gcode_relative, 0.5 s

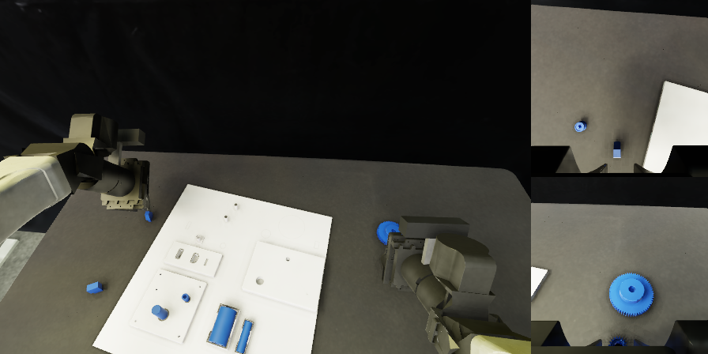R 432 -251 23, 81 4 -59, 5 -100 0, 35. L 488 300 64, 47 5 -88, 11 -99 1, 29. Camera 198 -25 569, 62 9 -78, 10 -99 -3

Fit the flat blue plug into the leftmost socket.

T1 G91 G1 X0.0 Y0.0 Z0.0 A0.0 B0.0 C0.0 S35.1
T2 G91 G1 X0.3 Y-0.5 Z-1.1 A0.0 B0.0 C0.0 S28.8
